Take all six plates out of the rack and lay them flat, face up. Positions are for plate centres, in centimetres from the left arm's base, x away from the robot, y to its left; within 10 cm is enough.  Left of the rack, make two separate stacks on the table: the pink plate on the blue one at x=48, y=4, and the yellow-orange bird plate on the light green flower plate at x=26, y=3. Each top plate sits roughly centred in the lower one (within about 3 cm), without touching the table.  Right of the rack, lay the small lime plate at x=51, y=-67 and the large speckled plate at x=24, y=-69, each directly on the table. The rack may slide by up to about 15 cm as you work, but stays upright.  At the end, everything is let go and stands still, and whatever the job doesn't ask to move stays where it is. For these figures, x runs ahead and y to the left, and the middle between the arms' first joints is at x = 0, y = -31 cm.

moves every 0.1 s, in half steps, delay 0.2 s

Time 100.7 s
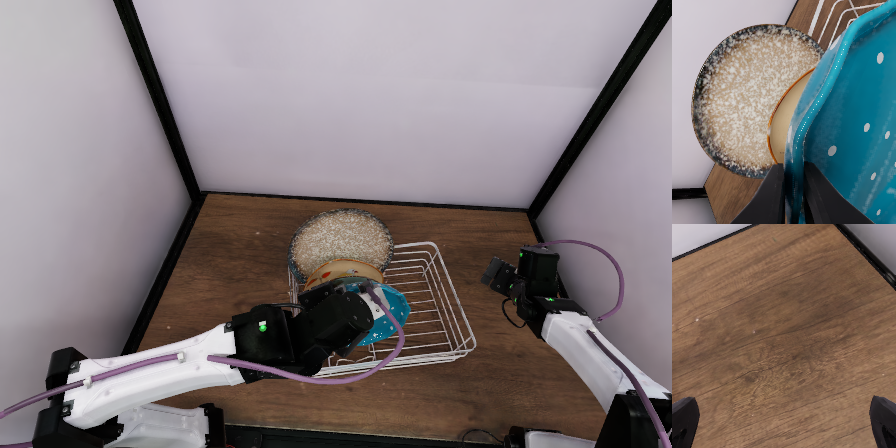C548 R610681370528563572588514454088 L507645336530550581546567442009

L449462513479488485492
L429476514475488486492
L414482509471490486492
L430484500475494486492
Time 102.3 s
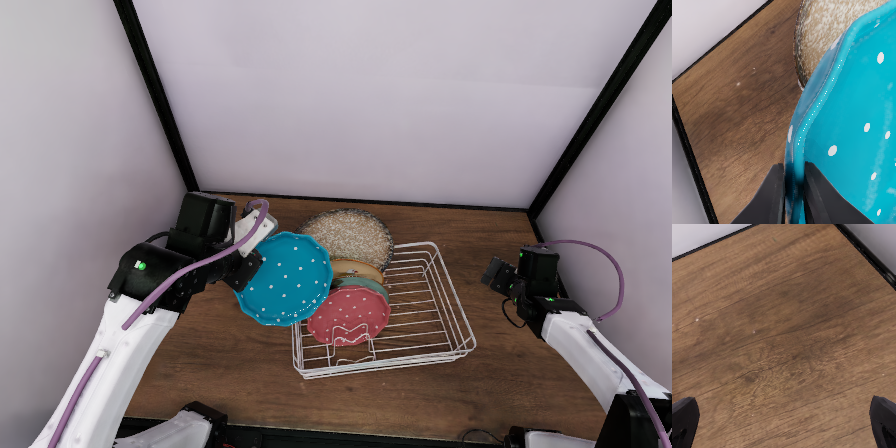C548 R610681370528563572588514454088 L461636352518571568580530447009

L491542513478510471492
L481550515476508465492
L485544511480506471492
L491550511480508469492
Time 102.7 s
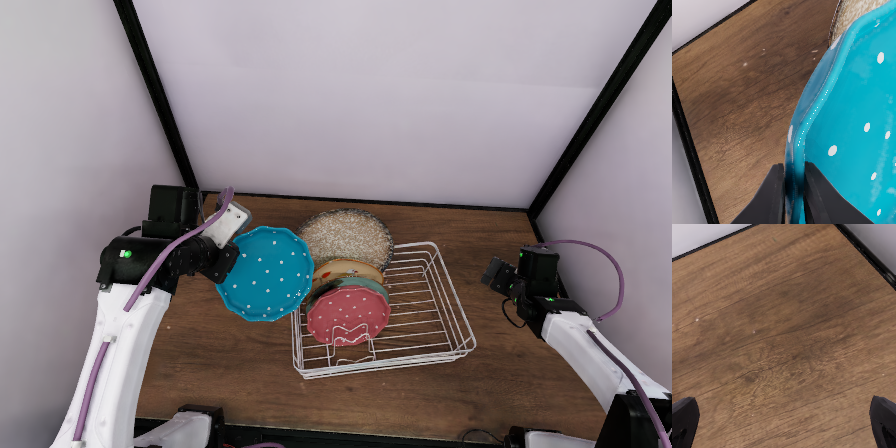C548 R610681370528563572588514454088 L451639355517574565586522453009

L495556512480510467492
L487564517478506461492
L493560512478506465492
L495562514480506463492
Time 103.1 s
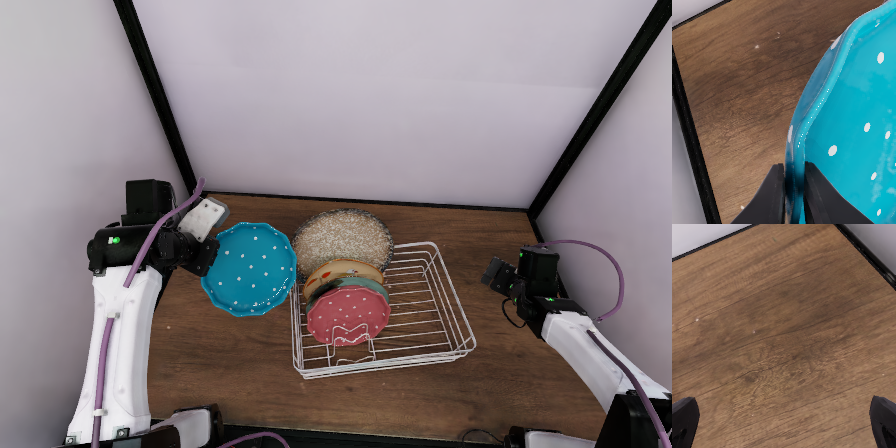C548 R610681370528563572588514454088 L440644359516577562590515459009

L497560516482508461492
L489562523483504455492
L497554518486506461492
L501552524487504459492
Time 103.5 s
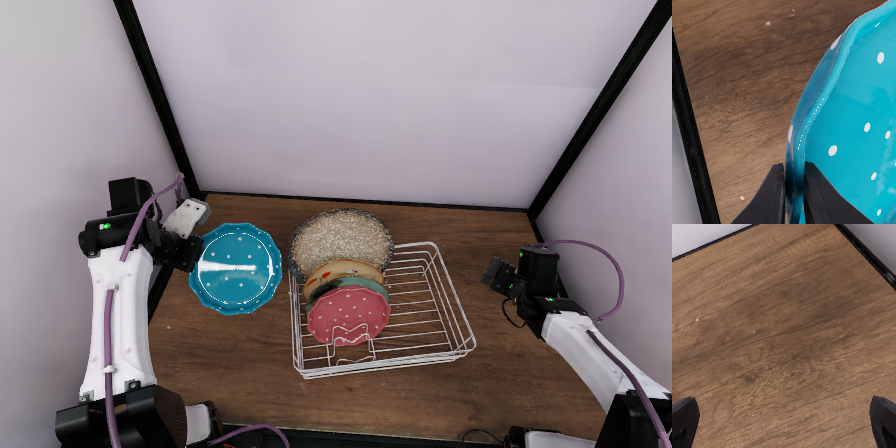C548 R610681370528563572588514454088 L431651363516581556593506465009

L508546526489504457492
L500550530489500451492
L508540526491500456492
L512538531493498454492
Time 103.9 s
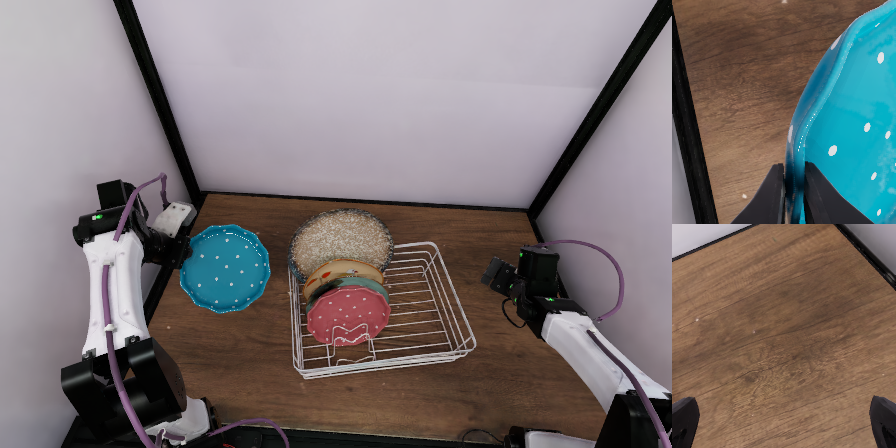C548 R610681370528563572588514454088 L422659368517585550596498471009

L520536535493496452492
L517544541491490448492
L522538531491492450492
L530544532489488451492
